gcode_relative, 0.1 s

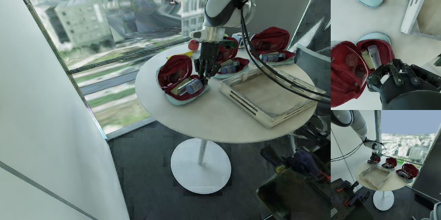R 631 176 79, -19 25 -95, -97 -19 14, 26. Camera 146 562 500, 67 -26 -70, -43 -90 -8

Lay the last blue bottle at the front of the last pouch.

G91 G1 X-0.7 Y-0.3 Z-2.7 A0.1 B-0.1 C0.0 S0.0
